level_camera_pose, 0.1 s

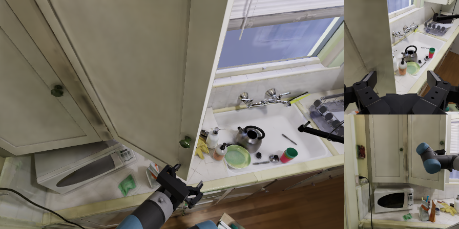R 58 644 194, 55 51 66, 77 -1 -64, 85. Camera 1152, 0 82 57, 100 0 0
R514661299555551566577499436085

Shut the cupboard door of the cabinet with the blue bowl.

R517661302554552566577500437085
